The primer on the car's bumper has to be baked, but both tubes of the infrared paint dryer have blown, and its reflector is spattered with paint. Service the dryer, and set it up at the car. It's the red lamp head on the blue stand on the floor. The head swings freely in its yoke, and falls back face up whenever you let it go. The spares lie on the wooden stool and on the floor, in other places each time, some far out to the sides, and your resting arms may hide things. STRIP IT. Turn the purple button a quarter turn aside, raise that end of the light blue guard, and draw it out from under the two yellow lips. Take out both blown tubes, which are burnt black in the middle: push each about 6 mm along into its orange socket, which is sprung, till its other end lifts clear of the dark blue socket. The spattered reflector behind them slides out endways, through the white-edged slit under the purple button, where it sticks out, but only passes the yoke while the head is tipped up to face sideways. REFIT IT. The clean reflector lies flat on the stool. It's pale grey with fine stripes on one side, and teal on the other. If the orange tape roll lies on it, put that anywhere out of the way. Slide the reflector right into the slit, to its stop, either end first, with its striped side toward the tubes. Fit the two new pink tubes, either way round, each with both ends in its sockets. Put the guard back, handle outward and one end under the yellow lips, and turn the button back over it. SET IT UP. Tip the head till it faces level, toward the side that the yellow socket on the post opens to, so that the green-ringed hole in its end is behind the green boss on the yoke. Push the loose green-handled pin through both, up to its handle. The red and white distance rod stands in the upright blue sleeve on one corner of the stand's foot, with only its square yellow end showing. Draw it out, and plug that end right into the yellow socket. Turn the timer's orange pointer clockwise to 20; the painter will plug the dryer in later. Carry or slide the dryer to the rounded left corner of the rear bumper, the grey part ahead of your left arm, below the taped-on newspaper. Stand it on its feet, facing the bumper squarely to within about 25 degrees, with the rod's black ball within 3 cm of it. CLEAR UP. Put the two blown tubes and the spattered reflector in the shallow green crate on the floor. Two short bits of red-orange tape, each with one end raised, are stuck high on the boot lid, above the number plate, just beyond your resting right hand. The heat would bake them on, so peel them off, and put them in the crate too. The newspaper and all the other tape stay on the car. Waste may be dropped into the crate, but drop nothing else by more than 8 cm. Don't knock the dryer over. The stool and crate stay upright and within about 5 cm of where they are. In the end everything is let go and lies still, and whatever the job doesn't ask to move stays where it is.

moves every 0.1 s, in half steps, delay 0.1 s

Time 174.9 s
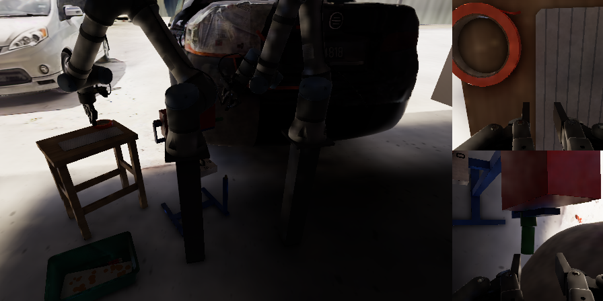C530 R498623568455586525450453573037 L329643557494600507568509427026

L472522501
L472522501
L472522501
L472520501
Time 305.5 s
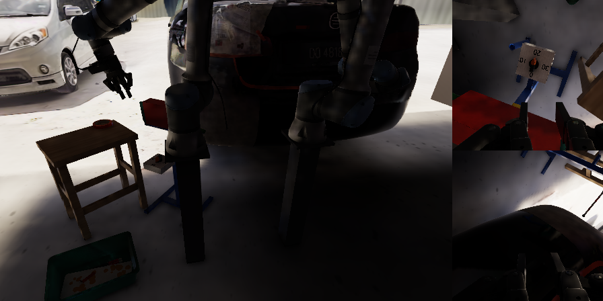C530 R623615545431559542429435474027 L394594530526597499408525530030

L572458612498574516500
L584452617500578518500
L596450618502580518500
L614448615502584518500
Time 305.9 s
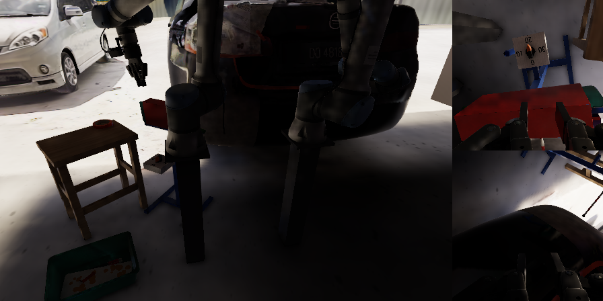C530 R623615545431559542429435474027 L409587550512599490430516570030

L628442612502584518500
L643440606502586518500
L658438596504586518500
L671438585506586517500
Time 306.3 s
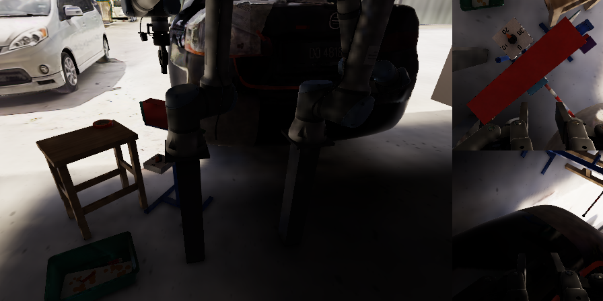C530 R623615545431559542429435474027 L434576569495599489475509596030

L680436572506584517500
L684434555508582517500
L690432540508580517500
L690434522510576515500
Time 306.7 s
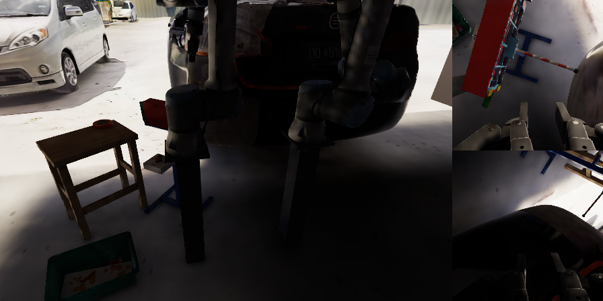C530 R623615545431559542429435474027 L463566579483599498519505598030

L688434508510574515500
L682438493510570513500
L675438482510566513500
L662442471509560511500
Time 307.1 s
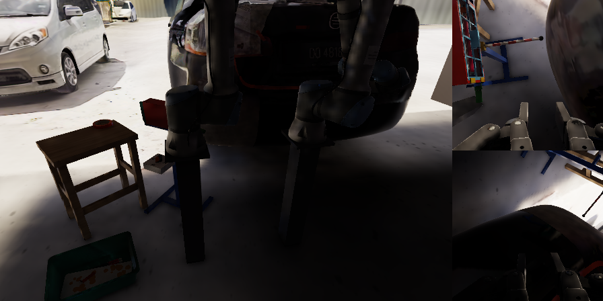C530 R623615545431559542429435474027 L501553580477596515564503576030

L649448462509556509500
L632452458509550507500
L616456456509542507500
L596460459509536507500
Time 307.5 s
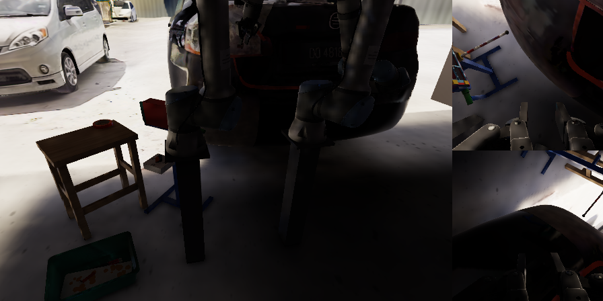C530 R623615545431559542429435474027 L526544572479594528585504552030

L574468465507528505500
L553478474504522504500
L532484484502512502500
L513494492
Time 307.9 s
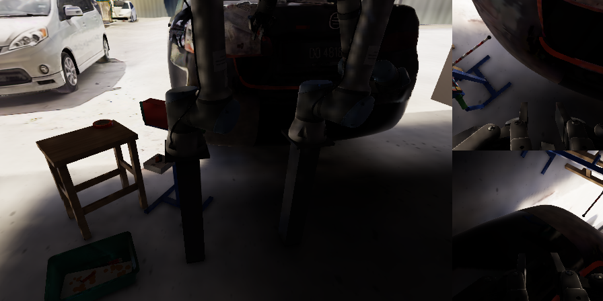C530 R623615545431559542429435474027 L536540567481592533592504540030

L502496500
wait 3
L505496509
L522486532506500503500
L548472563511500509500
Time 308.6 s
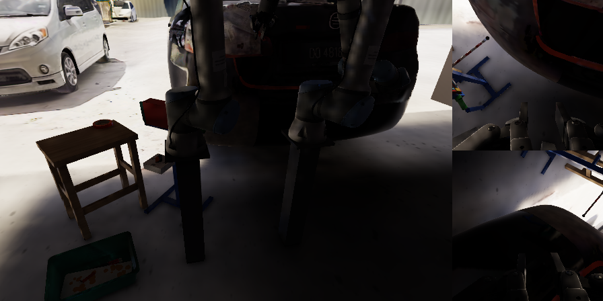C530 R623615545431559542429435474027 L538539568481592534592505539030

L577462592518498512500
L604458613522498516500
L629460622528498515500
L652466625532498516500
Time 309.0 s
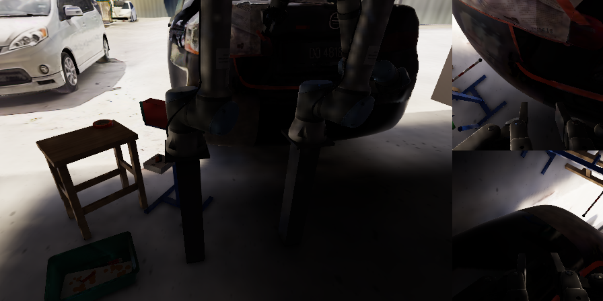C530 R623615545431559542429435474027 L552533584474586544591507540030

L669476617534498514500
L681490604536498514500
L683502583536500512500
L674514560535500508500
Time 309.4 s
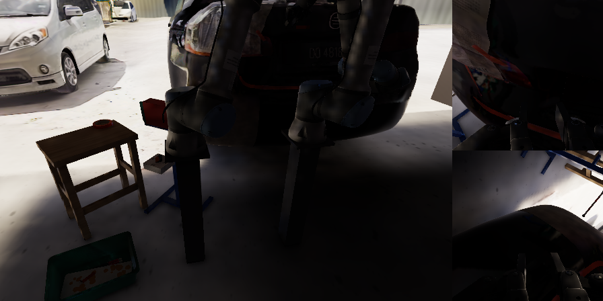C530 R623615545431559542429435474027 L586528607465570563590506543030

L657520538531500506500
L636524522527500503500
L604522510521500504500
L563518503514500502500
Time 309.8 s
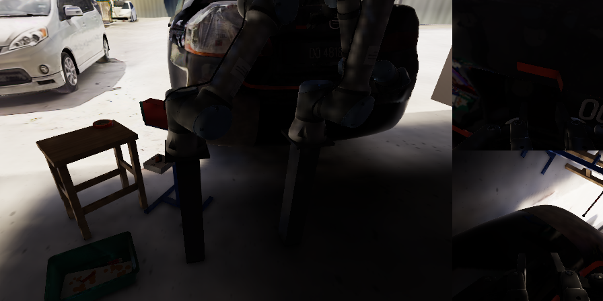C530 R623615545431559542429435474027 L609531612464558573590502543030

L528508499506500501500
L508504499
hold
hold
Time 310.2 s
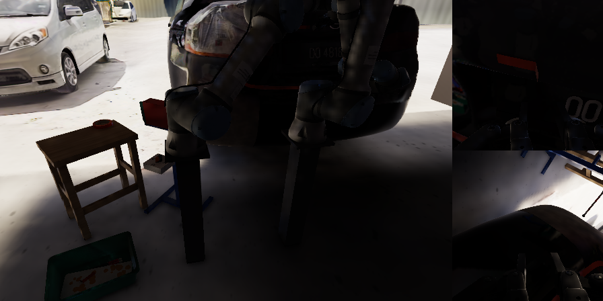C530 R623615545431559542429435474027 L615533612463554575590500543030

hold
hold
L495502511500500500490
L488502521500500500490
L483500530500498500490
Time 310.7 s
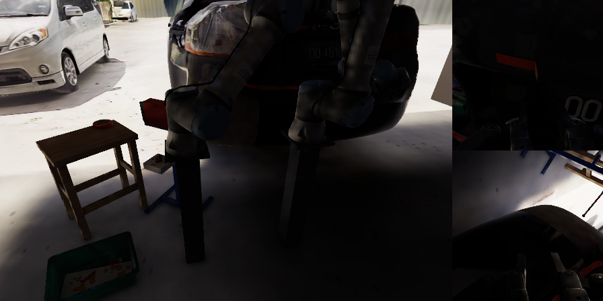C530 R623615545431559542429435474027 L614533613463554576590500543025

L483502530
L489502523
L488502520
L490502515
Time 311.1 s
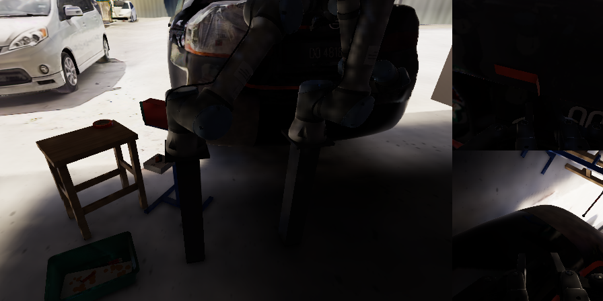C530 R623615545431559542429435474027 L612533618463554575590500544020

L488500518
L490498517
L488498518
L490500517
